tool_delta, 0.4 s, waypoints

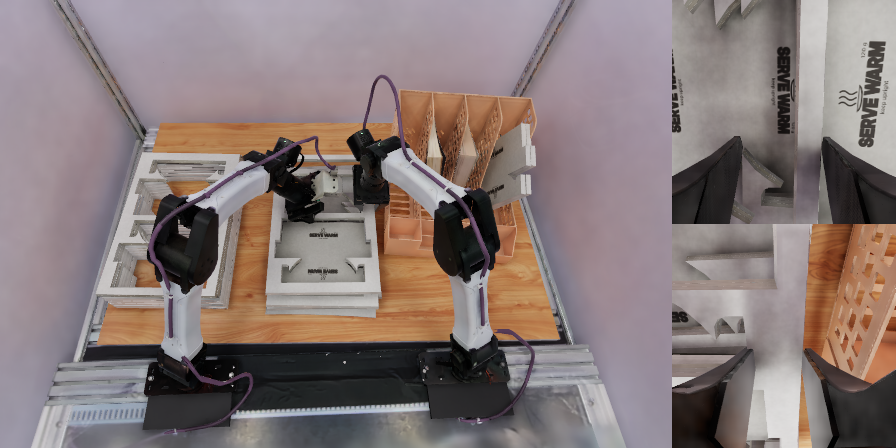R 96 852 540, -2 96 29, 100 2 2, 34. L -50 858 529, 61 79 8, 3 8 -100, 51. Camera 936, 1 87 49, 100 -2 0

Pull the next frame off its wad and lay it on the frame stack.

R499500499500500500466 L500521499490503494457
